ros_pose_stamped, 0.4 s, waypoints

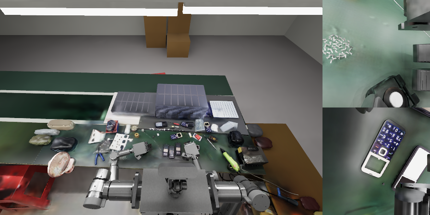R 311 -169 85, -6 -10 -99, -94 35 2, 72, tips -59 -52 145, -81 -136 145, -55 -151 142, -5 -90 64. L 370 228 -5, 20 7 -98, 67 -73 8, 41, tips -57 84 127, -62 129 122, -40 156 128, -11 105 32. Camera -84 59 1220, 62 1 -78, 1 -100 -1
right_pose: {position: {x: 0.3109, y: -0.1686, z: 0.0847}, orientation: {x: 0.572, y: -0.819, z: 0.023, w: 0.052}}
right_gripper: {position: 0.0717}
right_thumb: {thumb_x: -0.0588, thumb_y: -0.0518, thumb_z: 0.1449}
right_index: {index_x: -0.0806, index_y: -0.1360, index_z: 0.1447}
right_middle: {middle_x: -0.0546, middle_y: -0.1514, middle_z: 0.1416}
right_ring: {ring_x: -0.0055, ring_y: -0.0899, ring_z: 0.0640}
left_pose: {position: {x: 0.3705, y: 0.2282, z: -0.0051}, orientation: {x: 0.925, y: 0.365, z: 0.106, w: 0.003}}
left_gripper: {position: 0.0406}
left_thumb: {thumb_x: -0.0572, thumb_y: 0.0839, thumb_z: 0.1271}
left_index: {index_x: -0.0620, index_y: 0.1293, index_z: 0.1218}
left_middle: {middle_x: -0.0399, middle_y: 0.1558, middle_z: 0.1275}
left_ring: {ring_x: -0.0110, ring_y: 0.1048, ring_z: 0.0323}

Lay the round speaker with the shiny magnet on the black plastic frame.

right_pose: {position: {x: 0.3110, y: -0.1686, z: 0.0847}, orientation: {x: 0.572, y: -0.819, z: 0.023, w: 0.052}}
right_gripper: {position: 0.0748}
right_thumb: {thumb_x: -0.0587, thumb_y: -0.0524, thumb_z: 0.1446}
right_index: {index_x: -0.0804, index_y: -0.1356, index_z: 0.1446}
right_middle: {middle_x: -0.0544, middle_y: -0.1510, middle_z: 0.1414}
right_ring: {ring_x: -0.0055, ring_y: -0.0898, ring_z: 0.0638}
left_pose: {position: {x: 0.3626, y: 0.2531, z: 0.0374}, orientation: {x: 0.924, y: 0.367, z: 0.105, w: 0.000}}
left_gripper: {position: 0.0679}
left_thumb: {thumb_x: -0.0579, thumb_y: 0.0745, thumb_z: 0.1346}
left_index: {index_x: -0.0688, index_y: 0.1448, index_z: 0.1275}
left_middle: {middle_x: -0.0476, middle_y: 0.1726, middle_z: 0.1298}
